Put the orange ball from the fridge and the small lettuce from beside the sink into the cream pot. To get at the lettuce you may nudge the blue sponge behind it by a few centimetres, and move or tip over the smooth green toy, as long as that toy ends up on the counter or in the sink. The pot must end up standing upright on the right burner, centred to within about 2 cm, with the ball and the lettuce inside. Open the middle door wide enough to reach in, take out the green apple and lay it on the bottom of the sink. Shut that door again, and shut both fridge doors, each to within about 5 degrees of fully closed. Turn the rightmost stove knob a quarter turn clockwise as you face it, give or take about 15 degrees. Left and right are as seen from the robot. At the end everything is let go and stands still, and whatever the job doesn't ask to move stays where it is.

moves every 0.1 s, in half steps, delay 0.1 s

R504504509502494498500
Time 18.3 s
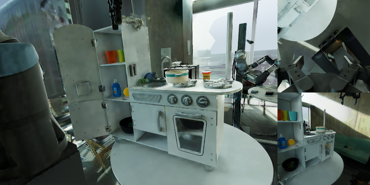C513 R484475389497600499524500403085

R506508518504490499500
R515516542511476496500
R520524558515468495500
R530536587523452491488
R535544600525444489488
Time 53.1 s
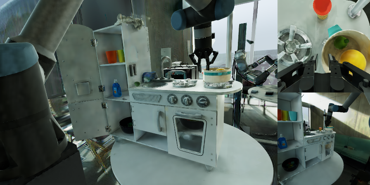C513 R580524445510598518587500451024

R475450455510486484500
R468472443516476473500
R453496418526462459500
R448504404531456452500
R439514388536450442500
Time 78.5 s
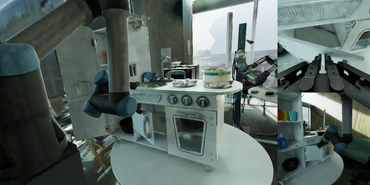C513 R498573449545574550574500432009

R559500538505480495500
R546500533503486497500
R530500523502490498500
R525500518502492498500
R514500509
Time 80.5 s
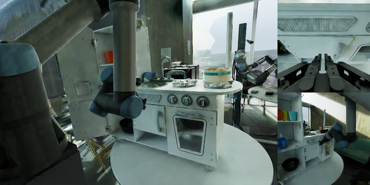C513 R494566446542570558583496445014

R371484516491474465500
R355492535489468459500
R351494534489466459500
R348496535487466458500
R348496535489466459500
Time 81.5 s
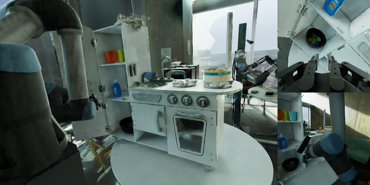C513 R428563459549552570577436495021

R350498538489468459500
R348498545488472460500
R351500550488474462500
R355502559490480465500
R360504565491482467500
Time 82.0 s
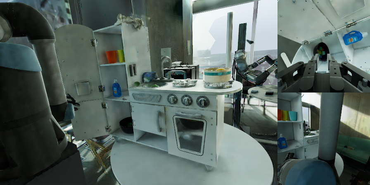C513 R394563470548544576552416516021

R364504574491486469500
R365504578492488472500
R370506585494492474500
R372506586494494474500
R384506578493496476500
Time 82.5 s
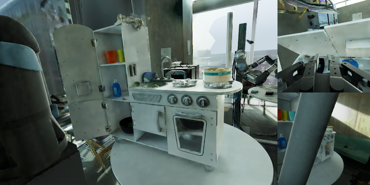C513 R365565489551538577531408525021

R393504572495496478500
R425504551497496487500
R447504533498496491500
R475502511
R485502505
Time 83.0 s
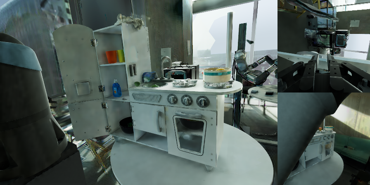C513 R349565500553534577520406528021

R497500497
R496500499
R497500497
R494498499
hold
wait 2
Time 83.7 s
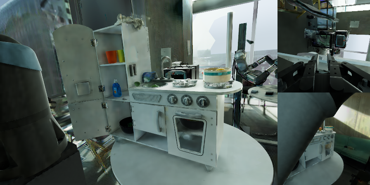C513 R348565500553534577519406528021

hold
R507502514
R515502526
R532508557
R544510576
R553514590
R554512586
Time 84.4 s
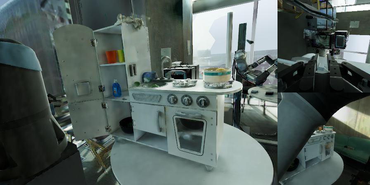C513 R355567512553534578519406528021

R553510576
R550506567
R542504530
R537504500
R531504452
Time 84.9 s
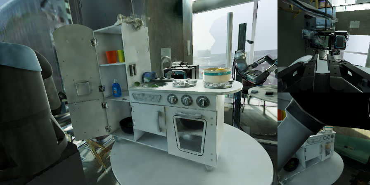C513 R365568522553534578519406529021

R530498429502502498500
R534494397505500497500
R537492383507500495500
R549492374507500495500
R557492376507502495500
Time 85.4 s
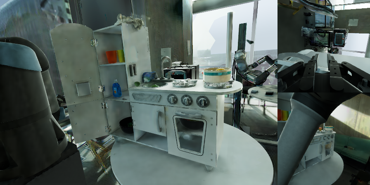C513 R372569500554531579517405526021

R569492384507502495500
R578490391507500495500
R592490402507500495500
R603492409507500495500
R614492423507500495500
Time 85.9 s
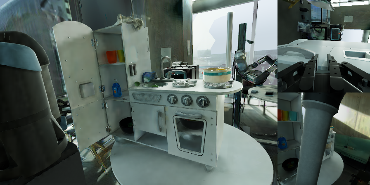C513 R391568475555524580514403520021

R620496433507500495500
R631498448508500494500
R635500457508500494500
R641500475508500494500
R640500487507502495500
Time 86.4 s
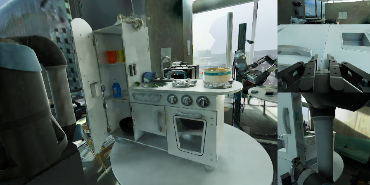C513 R423567463556516582509401513021

R642502506507502495500
R640502515505500495500
R636502533506500493500
R632500542506500493500
R615500553507500495500
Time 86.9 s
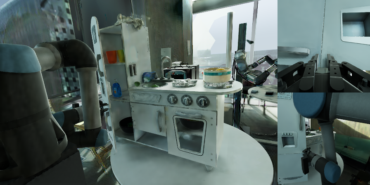C513 R450567468556510582505400508021

R603500554507500497500
R578502553
R565502548503502497500
R545502537
R535500528
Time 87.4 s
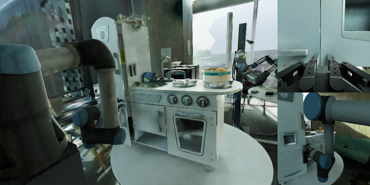C513 R468567479557505582503400504021

R524502520
R522500519
R514500511
R507500506
hold
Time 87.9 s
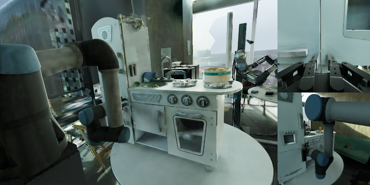C513 R471567483557505582503400504021

hold
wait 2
R493496486498500502509
R483494474498500502509
R463486445493500505532
R449482427492500506523
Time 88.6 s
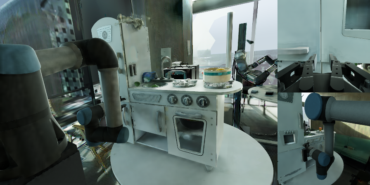C513 R469567478557508582504400506031

R439476414490500508540
R439478414490500508532
R452480434492500506533
R464484451495500505524
R482490480498500502511
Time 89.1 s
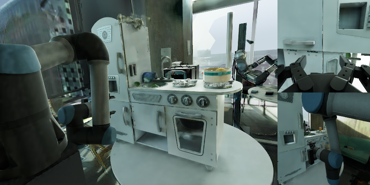C513 R457563461556517581510401514085

R492494490
R500496502
R500494500
R500496500
R500496500
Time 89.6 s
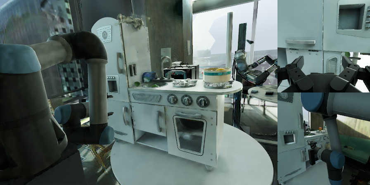C513 R456563460556518581510402515085

hold
hold
hold
hold
hold
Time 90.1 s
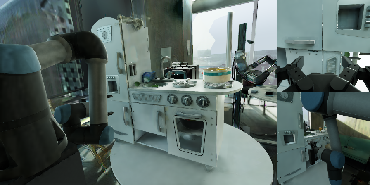C513 R456562460556518581510402515085

hold
hold
hold
hold
hold
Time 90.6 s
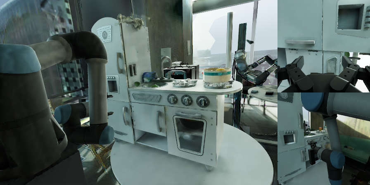C513 R456562460556518581510402515085

done
